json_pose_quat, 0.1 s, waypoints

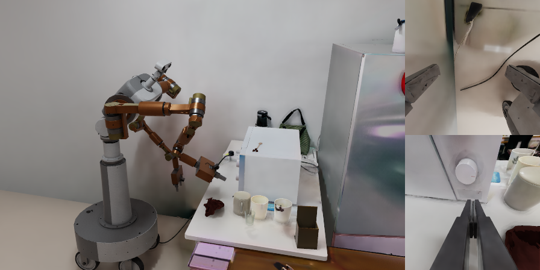R 759 -229 105, 86 17 -49, 17 -98 -3, 0. L 299 469 -369, 10 2 -99, 2 -100 -2, 84. Base. Camera 1028 -1876 954, -21 92 -34, 97 23 0
{"right": {"position": [0.759, -0.229, 0.105], "rotation": [0.057, -0.860, -0.067, -0.503], "gripper": 0.000}, "left": {"position": [0.299, 0.469, -0.369], "rotation": [0.010, -0.999, -0.007, -0.051], "gripper": 0.084}, "base": [0.000, 0.000, 0.000]}

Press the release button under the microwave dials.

{"right": {"position": [0.761, -0.228, 0.102], "rotation": [0.055, -0.852, -0.082, -0.514]}, "left": {"rotation": [0.010, -0.999, -0.007, -0.052]}, "base": [0.000, 0.000, 0.001]}
